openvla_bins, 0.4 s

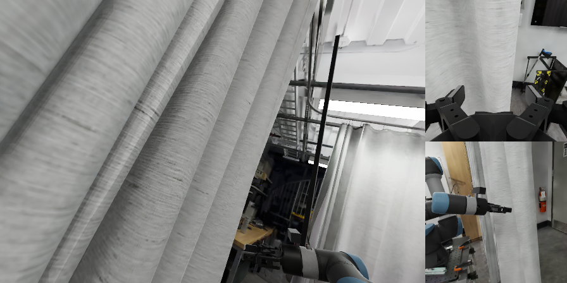R 105 350 545, -95 3 31, 30 31 90, 85. Camera 473, 40 -89 21

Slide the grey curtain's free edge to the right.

done
